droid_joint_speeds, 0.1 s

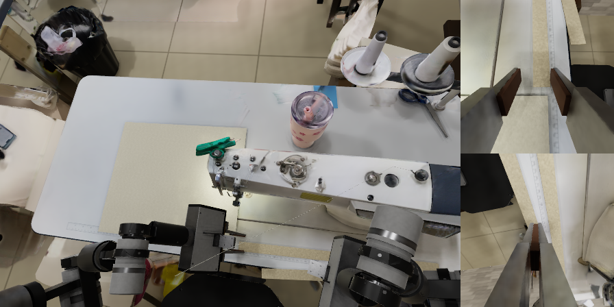R joints 146 -82 -118 -115 65 150 -6, 293 -273 85, 0 0 -100, 98 -19 0, 0. L joints -108 -106 158 -110 -21 95 8, 327 -62 33, 1 -59 -81, -100 -2 0, 32. Camera 328 -140 781, 30 17 -94, 14 -98 -13

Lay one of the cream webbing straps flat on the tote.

[0.00, 0.00, 0.00, 0.00, 0.00, 0.00, 0.00, 1.00, 0.09, -0.06, 0.11, 0.08, 0.17, -0.08, -0.08, 0.55]
